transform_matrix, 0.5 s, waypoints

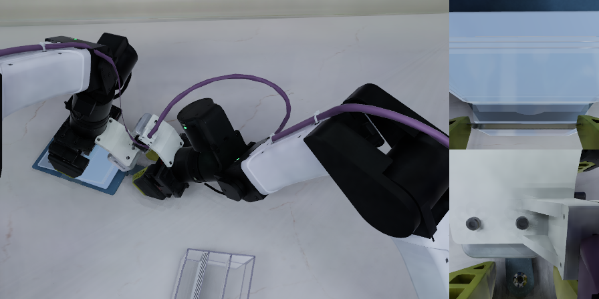R 355 121 23, 32 79 -53, 92 -38 -1, 45. L 400 234 26, 14 34 -93, -93 37 0, 85. Camera -98 -5 710, 58 -2 -82, -3 -100 0
right matrix: 0.204 0.924 0.322 0.355 0.484 -0.381 0.788 0.121 0.851 -0.005 -0.525 0.023; gripper: 0.045
left matrix: -0.342 -0.930 0.138 0.400 -0.865 0.369 0.339 0.234 -0.366 -0.003 -0.931 0.026; gripper: 0.085

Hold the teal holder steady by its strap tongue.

right matrix: 0.175 0.935 0.307 0.352 0.507 -0.353 0.787 0.125 0.844 0.018 -0.536 0.013; gripper: 0.046
left matrix: -0.341 -0.930 0.137 0.399 -0.866 0.367 0.339 0.234 -0.366 -0.003 -0.931 0.026; gripper: 0.082
